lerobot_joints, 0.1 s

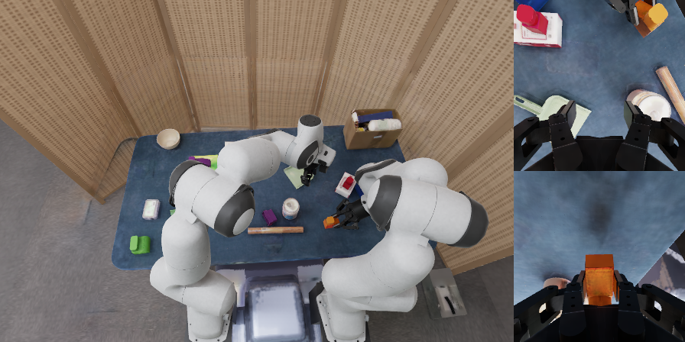R joints -14 3 -9 -157 44 127 -25, 294 -260 79, -12 64 -76, -98 -18 0, 30. L joints -22 16 -19 -116 -6 132 38, 443 -153 189, -9 -13 -99, -87 49 1, 56. Camera -141 46 1211, 52 2 -86, 0 -100 -2
{"right_j1.pos": -13.6, "right_j2.pos": 3.2, "right_j3.pos": -8.5, "right_j4.pos": -157.4, "right_j5.pos": 43.7, "right_j6.pos": 126.6, "right_j7.pos": -25.0, "right_grip.pos": 35, "left_j1.pos": -21.6, "left_j2.pos": 16.3, "left_j3.pos": -18.9, "left_j4.pos": -116.1, "left_j5.pos": -5.7, "left_j6.pos": 132.3, "left_j7.pos": 38.2, "left_grip.pos": 66}

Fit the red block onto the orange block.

{"right_j1.pos": -15.6, "right_j2.pos": 8.7, "right_j3.pos": -9.9, "right_j4.pos": -157.1, "right_j5.pos": 45.5, "right_j6.pos": 129.7, "right_j7.pos": -30.7, "right_grip.pos": 0, "left_j1.pos": -25.9, "left_j2.pos": 32.7, "left_j3.pos": -19.5, "left_j4.pos": -96.1, "left_j5.pos": -2.9, "left_j6.pos": 127.8, "left_j7.pos": 38.4, "left_grip.pos": 66}
